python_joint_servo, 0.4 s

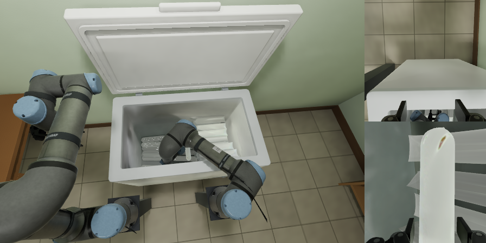R joints -47 -195 -73 -28 65 -126, 460 -161 105, 0 -58 -81, 8 81 -58, 56. L joints 93 -79 95 74 90 92, 351 409 910, 0 0 -100, 100 0 0, 64. Camera 78 1 1688, 38 -9 -92, -11 -99 5
right.servo_j([-0.812, -3.409, -1.276, -0.485, 1.137, -2.205])
right.gripper.move(0.056)
left.servo_j([1.617, -1.381, 1.665, 1.288, 1.574, 1.611])
left.gripper.move(0.064)

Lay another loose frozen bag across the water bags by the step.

right.servo_j([-0.788, -3.343, -1.333, -0.496, 1.152, -2.184])
right.gripper.move(0.064)
